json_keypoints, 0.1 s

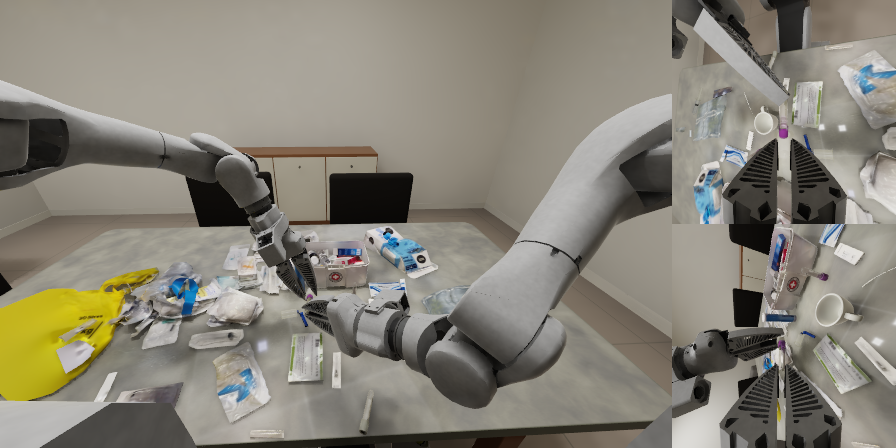R 153 82 157, 63 64 -45, -33 -31 -89, 10. L 239 94 131, -6 -39 -92, -14 91 -38, 22. Base. Camera -242 26 574, 89 0 -46, 0 -100 0
{"right": {"points": [78.3, 6.0, 210.7, 158.5, 87.1, 170.4, 148.5, 77.7, 143.2]}, "left": {"points": [245.6, 140.9, 241.0, 235.8, 112.5, 123.0, 241.7, 74.6, 138.9]}, "base": [0.0, 0.0, 0.000]}

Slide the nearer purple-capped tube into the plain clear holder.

{"right": {"points": [83.4, 6.0, 207.8, 161.9, 85.5, 162.9, 155.3, 79.4, 145.0]}, "left": {"points": [245.6, 140.9, 241.0, 236.6, 108.0, 124.8, 241.0, 79.1, 137.0]}}
